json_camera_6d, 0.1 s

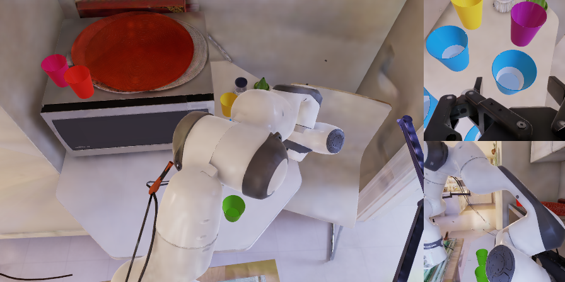R 240 -49 1197, -27 -15 95, 91 -35 21, 87. Camera 1093, 0 -55 -84
{"arm": {"position": [0.240, -0.049, 1.197], "rotation": [-0.304, -0.925, -0.229, 0.913, -0.351, 0.207], "gripper": 0.087}}

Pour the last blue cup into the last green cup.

{"arm": {"position": [0.244, -0.053, 1.201], "rotation": [-0.275, -0.934, -0.228, 0.924, -0.322, 0.206], "gripper": 0.088}}
